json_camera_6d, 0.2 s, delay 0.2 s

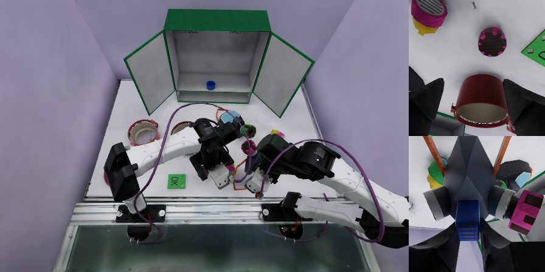R 225 79 690, -18 16 97, -77 -64 -4, 24. L 17 101 758, 13 56 82, -87 47 -18, 81. Camera 850, 0 -49 -87
{"right": {"position": [0.225, 0.079, 0.690], "rotation": [-0.613, 0.752, -0.240, -0.768, -0.639, -0.038], "gripper": 0.024}, "left": {"position": [0.017, 0.101, 0.758], "rotation": [0.482, 0.682, -0.550, -0.866, 0.467, -0.180], "gripper": 0.081}}

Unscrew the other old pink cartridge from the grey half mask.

{"right": {"position": [0.233, 0.082, 0.695], "rotation": [-0.576, 0.792, -0.203, -0.808, -0.589, 0.000], "gripper": 0.000}, "left": {"position": [0.046, 0.085, 0.724], "rotation": [0.790, 0.194, -0.582, -0.528, 0.697, -0.485], "gripper": 0.075}}
